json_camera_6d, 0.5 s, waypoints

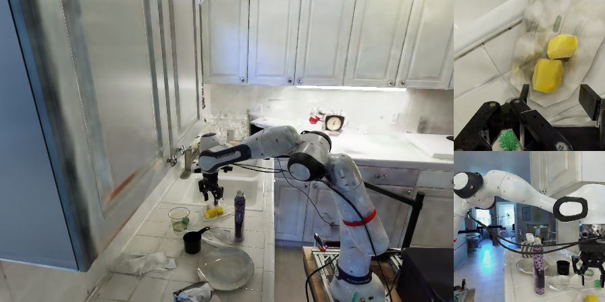R -77 248 1377, 0 93 37, 79 22 -57, 54. Camera 820, 0 -93 -37
{"arm": {"position": [-0.077, 0.248, 1.377], "rotation": [0.611, -0.295, 0.734, 0.792, 0.225, -0.568], "gripper": 0.054}}

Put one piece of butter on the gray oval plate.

{"arm": {"position": [-0.075, 0.314, 1.399], "rotation": [0.707, -0.262, 0.657, 0.707, 0.257, -0.659], "gripper": 0.054}}
